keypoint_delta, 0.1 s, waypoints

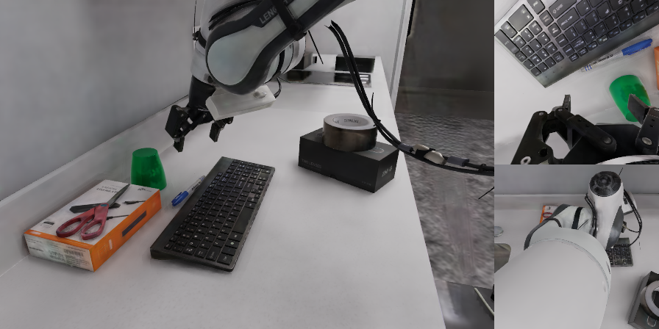R -109 287 721, -28 92 27, -74 -2 -68, 82. Camera 380, 0 42 91, 100 0 0

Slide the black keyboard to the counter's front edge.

R520506521486510476514502463
